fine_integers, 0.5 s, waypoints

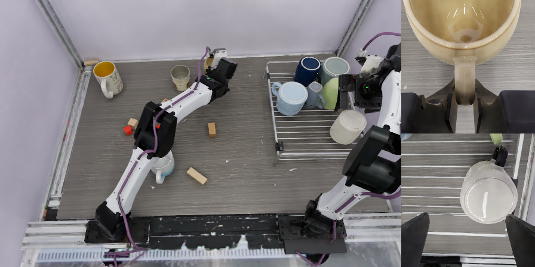R 320 -444 200, 42 5 -91, -3 -100 -6, 89. L 548 -34 66, 81 1 -59, 1 -100 1, 17. Camera -178 0 942, 50 3 -87, -1 -100 -5
31952,-44352,20033,-30111,655,-6664,8920,54778,-3411,6576,27995,224,14244,1682

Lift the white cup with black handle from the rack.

30880,-46680,18302,-30842,1154,-6736,8920,54729,-3335,6862,27989,216,14434,0
